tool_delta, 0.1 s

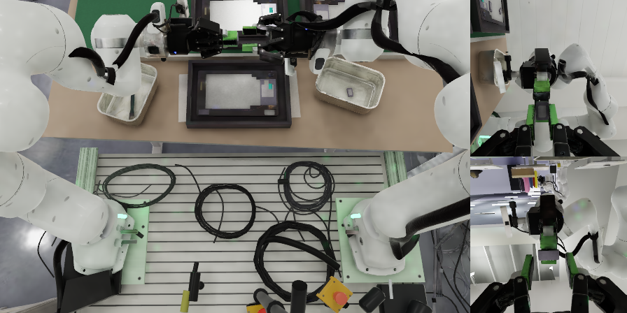R 28 767 561, -100 0 0, 0 0 -100, 39. L -6 767 561, 100 0 1, 0 -100 1, 16. Camera 973, 0 95 31, 100 0 0

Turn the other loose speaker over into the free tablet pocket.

R501498507500500500499 L500500500500500500484
